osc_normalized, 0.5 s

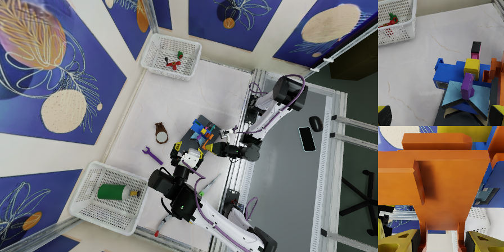R 229 43 193, 98 17 -5, -4 -5 -100, 31. L 308 73 268, 3 -91 -40, -99 4 -16, 71. Camera 293 115 847, 8 -22 -97, -95 -31 -1

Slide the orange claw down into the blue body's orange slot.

[0.004, -0.002, -0.003, -0.006, -0.004, -0.003, 1.00, 0.000, 0.000, 0.000, 0.000, 0.000, 0.000, -0.51]
